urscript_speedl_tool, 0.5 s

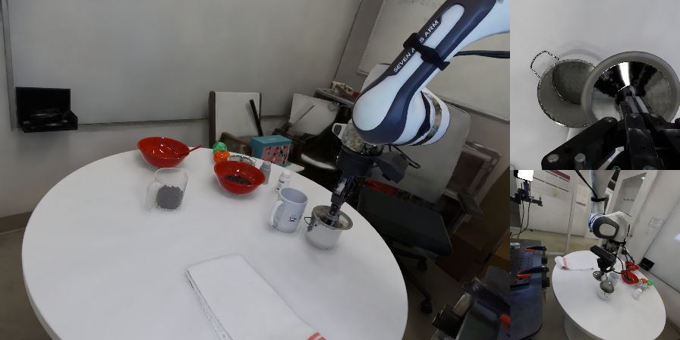R 282 356 638, 0 100 0, -50 0 -87, 2. Camera 483, 10 42 90, 97 -24 0

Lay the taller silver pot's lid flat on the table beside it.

speedl(in_tool([0.028, 0.115, 0.072, 0.00, 0.00, 0.00]), a=5)
rq_move(255)
